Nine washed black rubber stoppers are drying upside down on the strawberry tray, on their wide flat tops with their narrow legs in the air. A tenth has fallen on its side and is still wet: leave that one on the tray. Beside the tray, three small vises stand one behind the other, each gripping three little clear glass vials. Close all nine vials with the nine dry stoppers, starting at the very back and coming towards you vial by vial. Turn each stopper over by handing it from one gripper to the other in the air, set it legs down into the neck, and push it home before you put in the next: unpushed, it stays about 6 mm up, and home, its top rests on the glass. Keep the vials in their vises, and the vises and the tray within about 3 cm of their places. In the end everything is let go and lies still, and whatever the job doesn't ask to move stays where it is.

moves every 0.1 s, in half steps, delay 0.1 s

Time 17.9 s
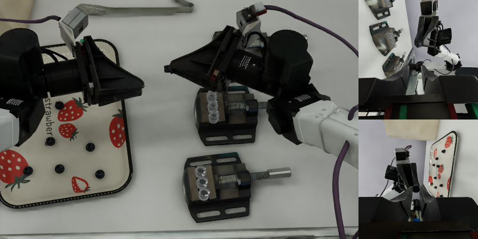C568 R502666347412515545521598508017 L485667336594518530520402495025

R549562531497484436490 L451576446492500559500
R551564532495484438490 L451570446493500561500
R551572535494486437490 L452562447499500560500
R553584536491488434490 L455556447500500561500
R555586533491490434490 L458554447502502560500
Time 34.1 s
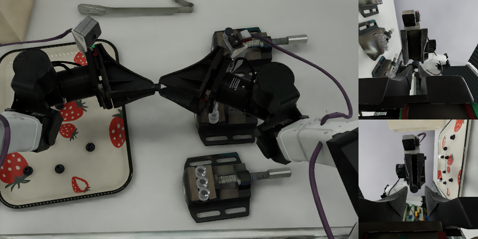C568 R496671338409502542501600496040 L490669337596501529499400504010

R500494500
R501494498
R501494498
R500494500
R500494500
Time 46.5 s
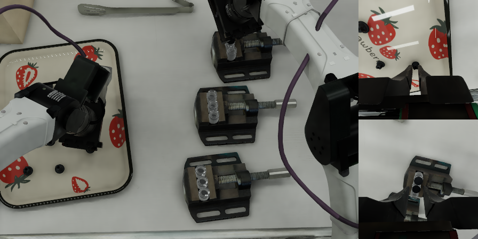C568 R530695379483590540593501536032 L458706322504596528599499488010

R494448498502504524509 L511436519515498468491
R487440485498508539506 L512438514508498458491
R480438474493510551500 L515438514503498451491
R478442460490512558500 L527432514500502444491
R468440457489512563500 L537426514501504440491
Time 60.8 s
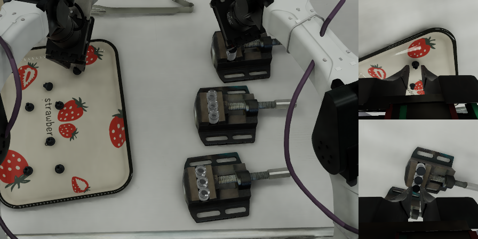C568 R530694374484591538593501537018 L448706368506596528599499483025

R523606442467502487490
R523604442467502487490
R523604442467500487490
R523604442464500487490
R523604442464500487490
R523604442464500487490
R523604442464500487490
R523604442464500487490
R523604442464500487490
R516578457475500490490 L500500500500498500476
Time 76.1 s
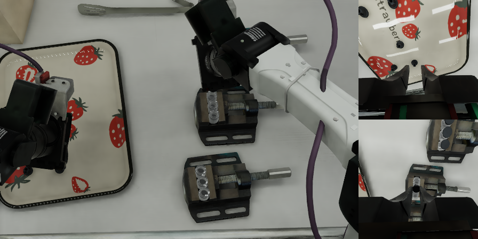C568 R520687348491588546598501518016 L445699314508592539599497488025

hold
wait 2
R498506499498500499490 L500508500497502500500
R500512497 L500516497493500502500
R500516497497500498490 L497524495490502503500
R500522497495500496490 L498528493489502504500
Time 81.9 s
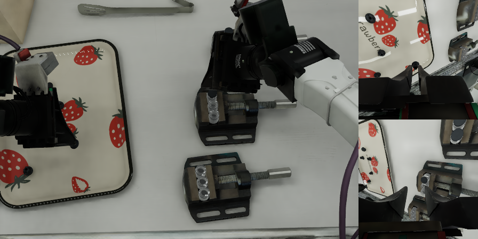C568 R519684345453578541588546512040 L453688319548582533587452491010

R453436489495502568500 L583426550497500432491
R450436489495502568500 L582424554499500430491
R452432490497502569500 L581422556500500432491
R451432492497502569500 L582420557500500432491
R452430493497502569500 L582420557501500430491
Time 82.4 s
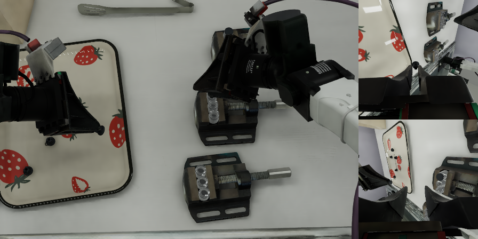C568 R514680342431561539568573505040 L465683325572564529567426497010

R450430496499500570500 L585424551501502430491
R450428496500500571500 L585430544499504430491
R450428499501500570500 L588438533497506432491
R452432500500500568500 L587438532497506432491
R462442506502498552500 L563442524501506447491
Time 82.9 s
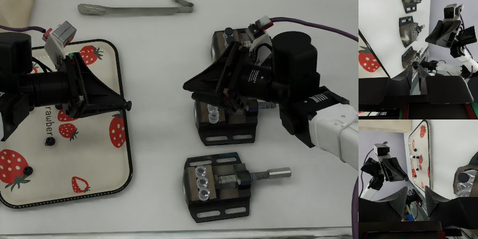C568 R508676339416535541538592499040 L478677334588536531537407503010

R462454503499498553500 L555438520503506447491
R463458499499496550500 L550436517507506449491
R468464495501496544500 L543446510506506457491
R474468495500496538500 L537456501506508464491
R478464498503496532500 L528454499507506468491
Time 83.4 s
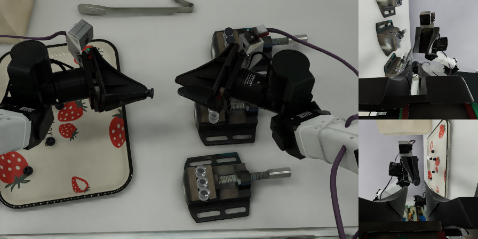C568 R503674340411514543513599496040 L487675338594513531512401507010

R475468496503496525500 L521458499510506475491
R472478493502496517500 L515470494508506483491
R473484492501498511500 L511474493506504489491
R475490493499498507500 L508478493505504494491
R477496497 L508484493504504495491
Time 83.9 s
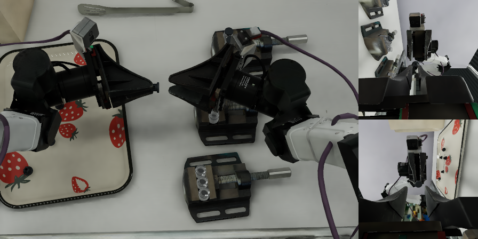C568 R500670339409503541502600498040 L489671339595503531501400505010

R480500500 L508488493504504495491
R482502501 L505490494504504498491
R483502502 L504494495
R486502505
R489502504
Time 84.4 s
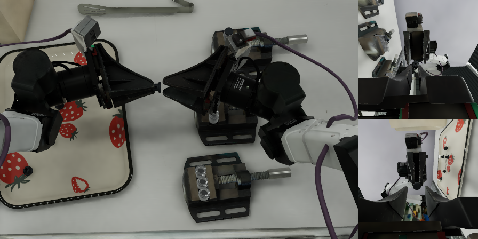C568 R497669338409502541502600498040 L490670338595500530499400504010

R491502505
R492502504
R492502504
R492502504
R492502504
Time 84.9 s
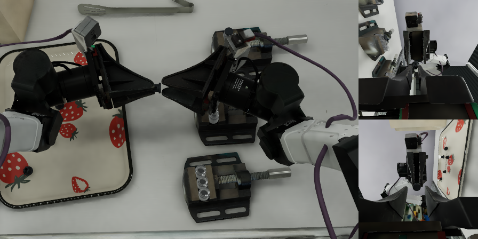C568 R497669338409502542501600498040 L490670337596500529499400504010

R495498503
R496492505
R499490504
R499490504
R498492503
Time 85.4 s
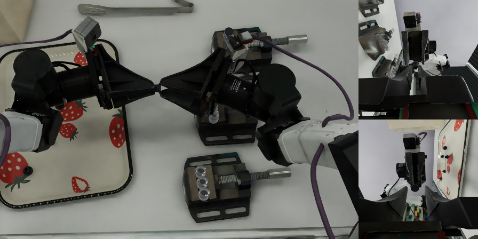C568 R496671338409503542501600496040 L490670337596501529499400505010

R499492504 L499496502
R499492504 L499496502
R498492503 L500496503
R499496502 L499496502
L499496502
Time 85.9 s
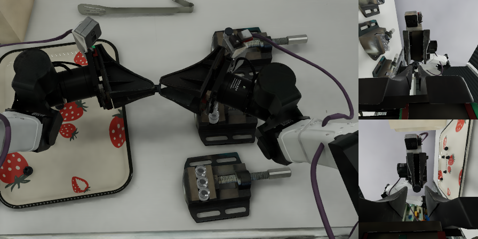C568 R496670338409502542500600497040 L490670337596501529500400504010

L499496502
L500496503
L499496502
L499496502
L500496500
hold
hold
hold
R503502500
R504504501
R504504501
R503504500
R503504500
R503504500
R503504500
R503504500
R503504500
R503504500
R501502498
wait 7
R501502498500500500460
R501502498500500500460
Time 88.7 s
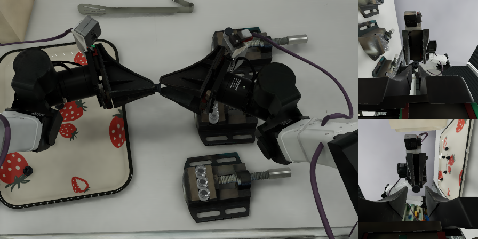C568 R496670338409501542500600497033 L490670337596501529500400504010

R501502498500500500474
R501502498500500500484
R501502498500500500484
R501502498500500500484
hold
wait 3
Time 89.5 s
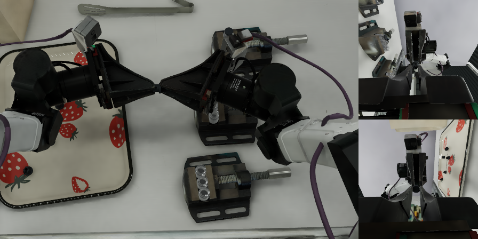C568 R496670338409501542500600498017 L490669337596501529500400504010

L499500502500500500516
L499500502498500499516
L499500502498500499514
hold
hold
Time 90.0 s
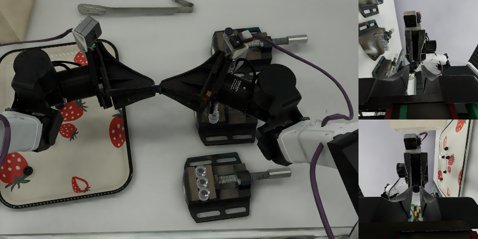C568 R496670338409501542500600497017 L490669337596501529500400504025

hold
hold
hold
hold
R504500501 L492504501
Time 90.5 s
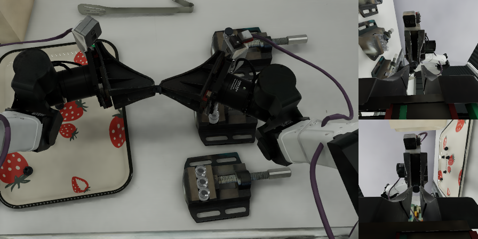C568 R496670338409501542500600497017 L490669337596500529499400504025

R507500501 L484504500
R512500501501498488490 L477506500501500511500
R514502501503498477490 L468510503502500524500
R520506500505498461490 L454516504503500538500
R526496500511496453490 L444518504507502549500
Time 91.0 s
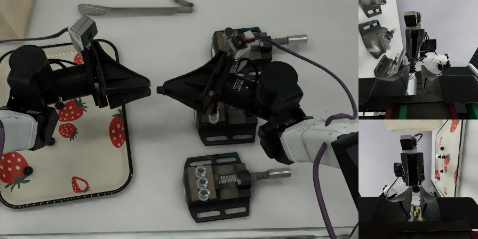C568 R498672338409507542506600495017 L488669338595504529504400504025

R529496505513494447490 L434538504504504556500
R531504506512494443490 L427562496498506562500
R533522503508492438490 L425580489491506564500
R536532500505494435490 L421584484489504565500
R540534501506494434490 L421580481491504567500
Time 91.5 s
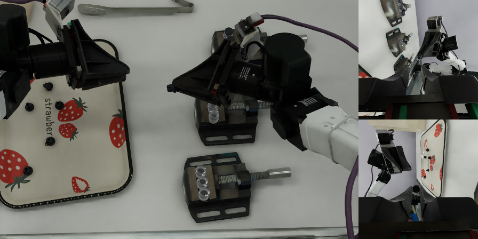C568 R503671339413529540533594502017 L477668344590529532532405494025

R543530500508496435490 L419580480491506567500
R546526500509496436490 L420582483491506567500
R546522500511496435490 L418584484491506567500
R546520500511494435490 L417588486489504565500
R543518500511494435490 L417586486489504565500
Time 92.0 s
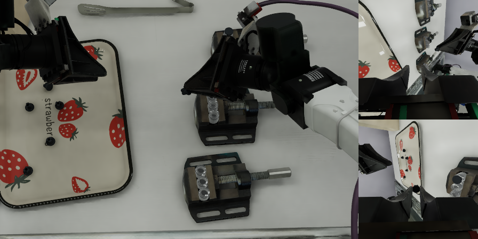C568 R509677342428556540563577505017 L465674346574558534564423491025

R541524496511492435490 L418582492491504564500
R541534496506494434490 L417578496492504565500
R542542498505494432490 L417580496493504563500
R542542498505494432490 L418578494493504563500
R541534499507494437490 L427578493493504561500
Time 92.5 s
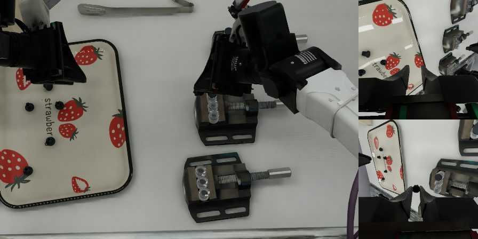C568 R514681343449575542585552512017 L453684348550579535586450490025

R538526500507496442490 L437572493494504556500
R534518502507496449490 L445564492493504551500
R527510501505498461490 L463552489493506535500
R522506502504498465490 L471550488493504532500
R517502501506498467490 L475550486492504529500
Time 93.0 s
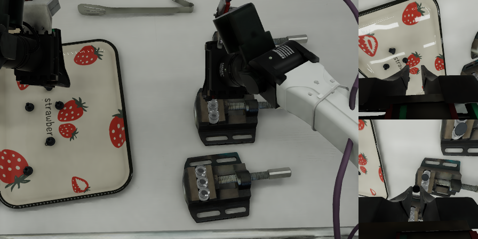C568 R518686343469585543595527515017 L444690350527589537596475491025

R514500501505496468490 L480552484491504531500
R513500500505496468490 L482556481489506530500
R514498501505496471490 L480556480489504527500
R514498501505498471490 L480558477489504527500
R514498501505498471490 L483560474488504529500
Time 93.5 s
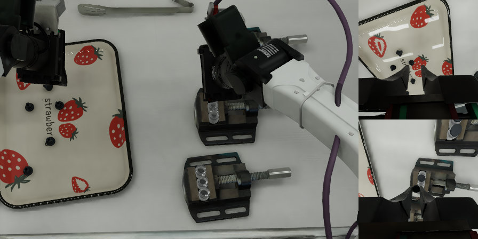C568 R519689343480588544598514517017 L442693352515590540599488490025

R513496500504498475490 L485556473489504524500
R511494499503498480490 L488550473486504517500
R511490499502498484490 L488544473487504513500
R510488500501498488490 L488540473486504512500
R507486501503498490490 L490538474485504509500
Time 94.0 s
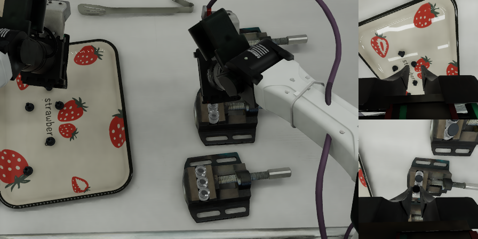C568 R519690343487588545598506517017 L442695352509591541599495490025

R506488499502498491490 L492540471485504509500
R506490499502498491490 L494536472487504507500
R504494498501498493490 L496524476489502504500
R504498498 L499508489495502503500
L498498496
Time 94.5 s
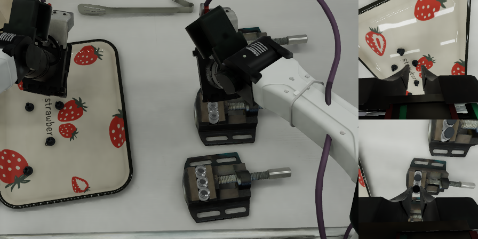C568 R520688343490588546598502518017 L441700349506593536599498489025

L500498497
hold
hold
L502496501
L500496503
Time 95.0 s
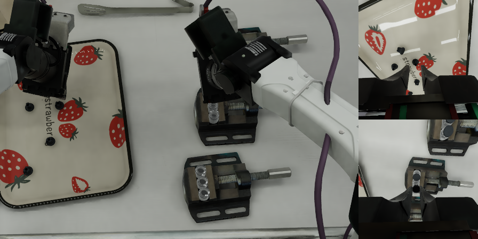C568 R520688343491589545598500518017 L440700348505594534599499488025

L502496504
L501496506
L501496506
L501496506
L501496506
L502496504
L501496506
L502496504
L502496504
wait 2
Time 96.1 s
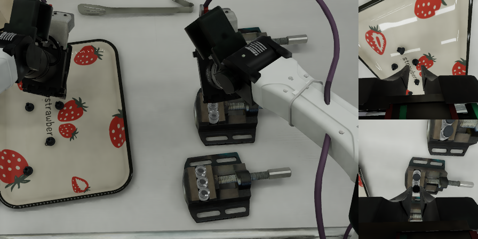C568 R520688343491589545598500518017 L440700348505594534599499488025

hold
R496504499499500502490 L500506497498500499500
R495508496497498500490 L498514496496500499500
R495512496 L498522493493500499500
R497516498496498499490 L496530492492500501500
R497516498 L496528492492500501500
R497516498 L496524492492500501500
R497516498496498499490 L495520493494498501500
R497516498 L495516493
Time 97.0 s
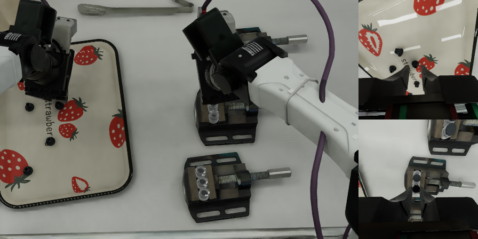C568 R520690343492589544598500519017 L440704347504595530599499488025

R497522498494498498490 L497510495
R497524498494498498490 L495506496
R498526499494500498490 L495506496
R500528500495500496490 L497506495
R509536489489500494490 L495506496
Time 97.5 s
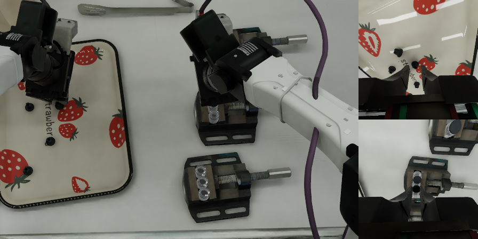C568 R520693342493590542598499519017 L440705347504596529599499488025

R516548480486500492490 L495506496
R522552469483500489490 L497506495
R527560463480500487490 L499506494
R530568458478502486490 L499506494
R533572455477502484490 L499506494
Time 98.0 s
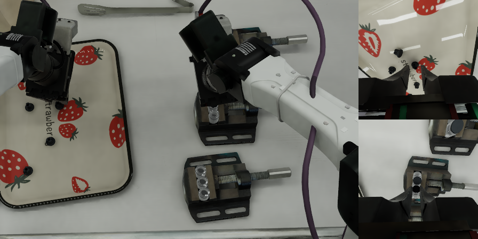C568 R520694342494591541598498519017 L440705347504595530599499488025

R535576452475500483490 L498504496
R539580447474500482490
R542584444472502481490
R544588440470502479490
R546592437469502478490
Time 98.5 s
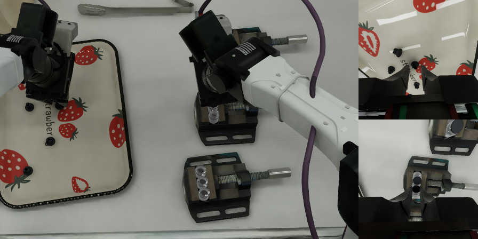C568 R520694342494591542598498519017 L440706347504596529599499488025

R548596436467502477490
R548596436467502477490
R548594436467502477490
R548596436467502477490
R548596436467502477490
R548596436467502477490
R548596436467502477490
R548594436467502477490
R548596436467502477490
R535572452477502484490 L500500500497500500476
R523548467486502492490 L500498500498500499476
R523548467486502492490 L500498500498500499485
R514524483494502498490 L500498500498500499491
R501502498502502504490 L500498500498500499491
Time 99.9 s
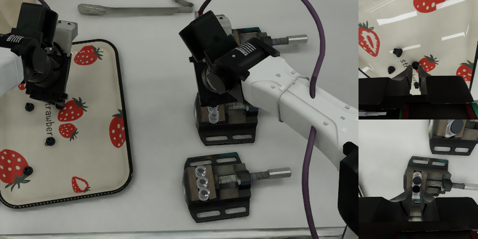C568 R520694342494591542598498519017 L440706347504596529599499488010

R501500498 L500498500498500499491
hold
hold
R501502498502500504517 L502486507504500498491
R501502498502500504517 L501472511508500499491
R500486500507500508515 L502456514514500498491
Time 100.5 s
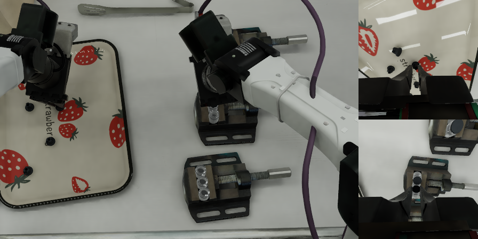C568 R520694343493590542598499519024 L440706346504596528599499488010

R504470495508500506500 L502440517520500498491
R505462494505502517508 L505432517518500486491
R502458497502502527508 L508424516517500475491
R502464494498504539506 L518418509510498462491
R501468493491504547500 L528416504505500451491
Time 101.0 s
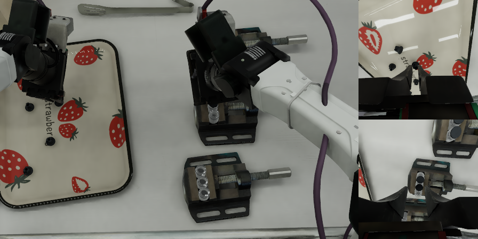C568 R519690343485588546598507520040 L440701347510595531599493489010

R495468491489504553500 L548412494503502444491
R483460489490502558500 L564410487503502441491
R475458486492502559500 L575412482502502438491
R471456485490500561500 L582412483502502438491
R468454485490500561500 L582416483501500437491
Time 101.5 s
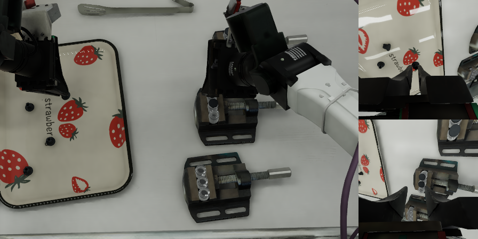C568 R520685343462582544592535514040 L446692346536589529593464493010

R466454488489500563500 L582416483502500436491
R464454487491500564500 L585418483502500436491
R463454486491500564500 L586422481505500435491
R460452486493500563500 L586430478503500434491
R459448488493500563500 L588436475502502436491
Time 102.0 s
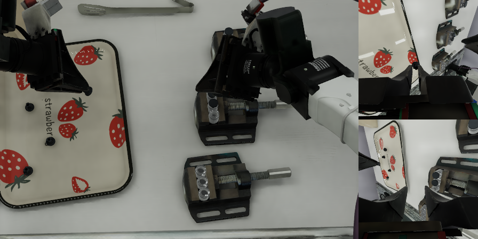C568 R516680341438567541576565508040 L458683344563573528576435497010

R458446492495500565500 L590436479503502434491
R459444494495500565500 L592432480506502434491
R458446495497500566500 L597430480507504432491
R458446495497500566500 L596426481509504433491
R457448497497498566500 L594424484510504432491
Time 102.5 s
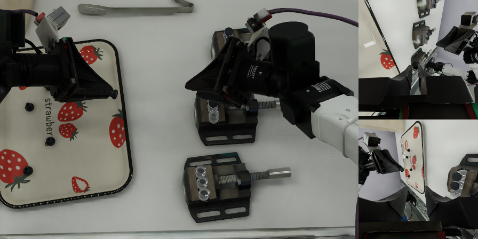C568 R510676340420545541550587502040 L471680340583549528550413506010

R457452500497498566500 L590422486512504433491
R469466501497498549500 L566428491515504448491
R473474499496498548500 L559430493517504450491
R471472495497498546500 L553442493514504450491
R475476493499496540500 L545462487509504459491
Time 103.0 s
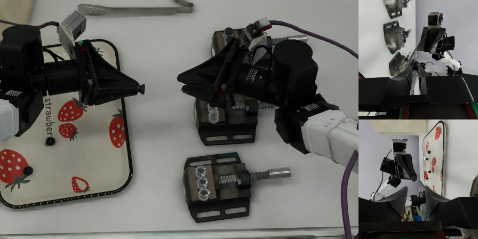C568 R505672341412519543520598499040 L483673339593521531520402507010

R479486491497496533500 L539470482507506465491
R485482493499498530500 L532460485512504469491
R482482491501498521500 L521462486516504477491
R479492488500498513500 L516474482512504484491
R480498487499498507500 L509482482510502490491
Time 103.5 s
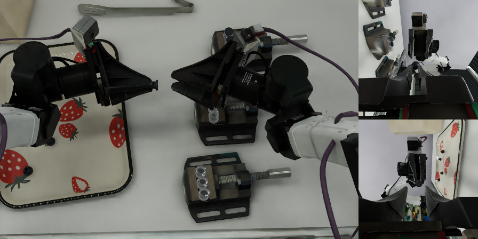C568 R501669340409503542503600498040 L489671340595505530502400508010

R482504491 L508486483509502495491
R484510495 L508494483508502496491
R487514497 L508498483507502498491
R487516497 L507498485506502499491
R487518500 L505498491
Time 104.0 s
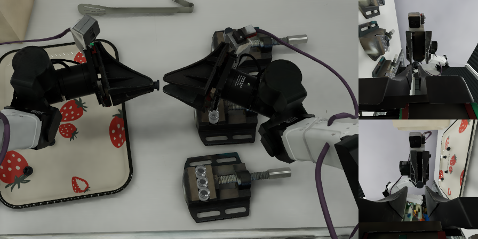C568 R497667338409500541500600500040 L490670338596501529499400506010

R492518501 L501496498
R495518503 L500496500
R498516503 L499496502
R499516504
R498516503
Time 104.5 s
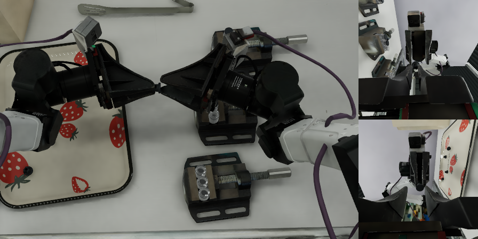C568 R496667338409500541500600499040 L490670338596501529499400505010

R498516503
R499514502
R499510502
R500504500
hold
hold
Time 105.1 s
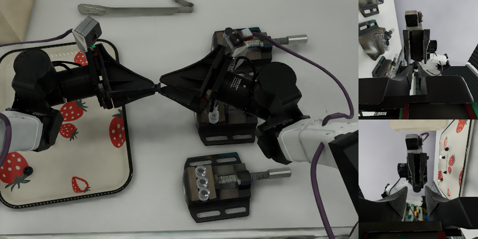C568 R496669338409501542500600498040 L490670338596501529499400504010

hold
hold
hold
hold
R503502500
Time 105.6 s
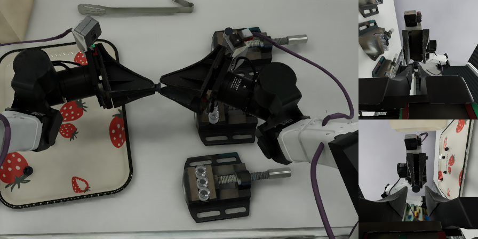C568 R496670338409501542500600498040 L490669337596501529499400504010

R504502501
R504502501
R504500501
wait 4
R503500500500500500460
R500500500500500500460
R500500500500500500474
R500500500500500500485
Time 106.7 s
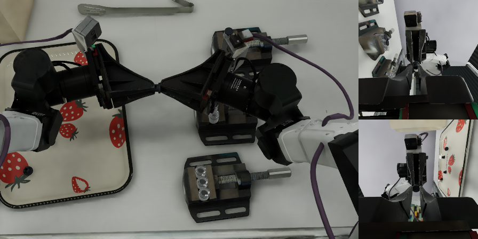C568 R496670338409501542500600497017 L490670337596501529500400504010

R500500500500500500485
R500500500500500500485
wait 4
L500498500501500498516
L500498500501500498516
L500498500501500498514
hold
hold
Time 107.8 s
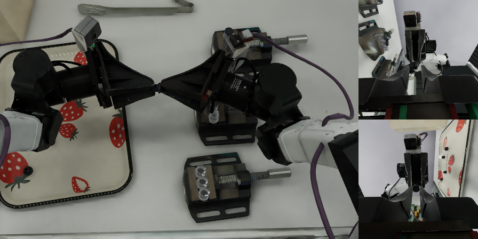C568 R496670338409501542500600497017 L490669337596500529499400503025

hold
hold
L500504500
L500506500
R504500501 L493506499
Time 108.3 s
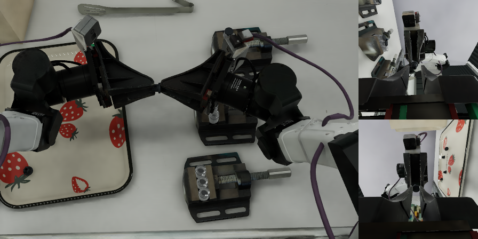C568 R496670338409501542500600497017 L490669337596499529499400503025

R507500501 L484506500
R513502500501498488490 L476508499499500512500
R516502500503498477490 L467512497500500523500
R521504499507496462490 L451518492502502540500
R525496497511494453490 L441518487507504549500
R528496497513492447490 L434524484507506556500
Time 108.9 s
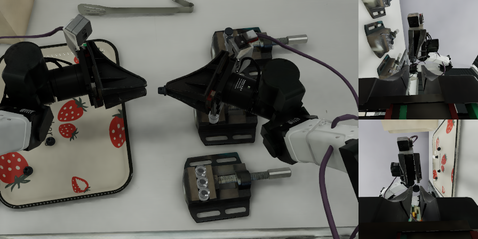C568 R499672338410511542510599496017 L485669338595509531508400503025

R530502501512492443490 L428538479504508559500
R531516496510492439490 L425556469498508562500
R535526494507494437490 L420562466496506563500
R538528494508494435490 L420560463498506564500
R542526495508494435490 L420552460501508564500
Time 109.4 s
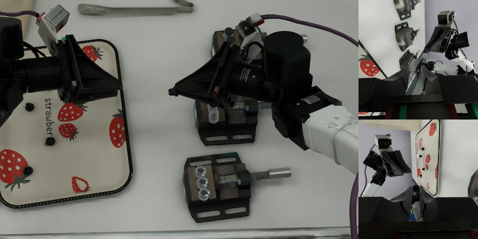C568 R504673338416536540540592503017 L473673338587537532540408498025

R543520493509494436490 L420544463503508564500
R545518495509494436490 L417540466505508562500
R543516490511494437490 L418538469506508561500
R540512488512492436490 L417536470506508561500
R537514488512492436490 L419536474506508561500
